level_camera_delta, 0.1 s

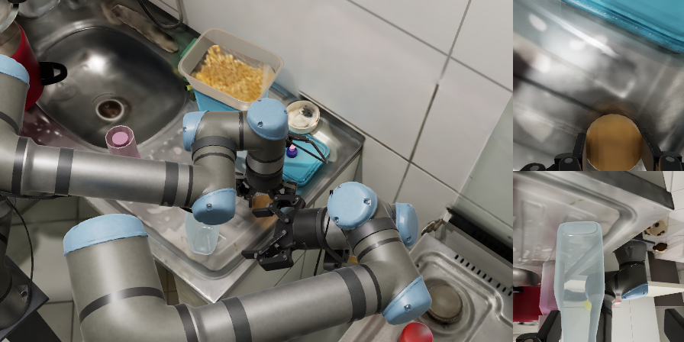R -15 1101 565, -85 49 18, -22 -2 -98, 88. L 15 1230 706, -1 100 0, 98 1 -19, 48. Camera 1355, 0 84 54, 100 0 0

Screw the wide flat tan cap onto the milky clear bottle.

R500500500 L498450498500480499460
